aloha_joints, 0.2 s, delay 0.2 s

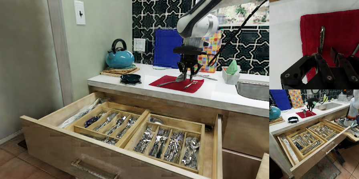R joints -22 17 -8 -105 4 122 51, 550 -303 49, -1 1 -100, 99 12 0, 30. Camera 140 527 298, 66 -67 -34, -71 -71 0
[-0.382, 0.296, -0.134, -1.836, 0.063, 2.128, 0.898, 0.34]

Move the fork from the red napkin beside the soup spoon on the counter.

[-0.345, 0.248, -0.135, -1.938, 0.058, 2.180, 0.954, 0.34]
